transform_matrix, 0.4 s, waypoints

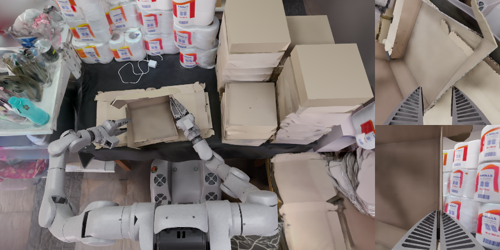R 603 54 155, 85 50 15, 48 -87 13, 2. L 493 301 82, 48 -51 -71, -54 46 -70, 55. Camera -4 -19 1359, 36 0 -93, -3 -100 -1
right matrix: -0.198 0.480 0.855 0.603 0.037 -0.868 0.495 0.054 0.979 0.130 0.154 0.155; gripper: 0.002
left matrix: -0.690 -0.538 0.484 0.493 -0.722 0.464 -0.514 0.301 0.051 -0.704 -0.709 0.082; gripper: 0.055

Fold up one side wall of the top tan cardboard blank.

right matrix: -0.196 0.480 0.855 0.603 0.037 -0.868 0.496 0.054 0.980 0.129 0.153 0.155; gripper: 0.000
left matrix: -0.688 -0.535 0.490 0.495 -0.724 0.460 -0.514 0.293 0.050 -0.709 -0.704 0.089; gripper: 0.056
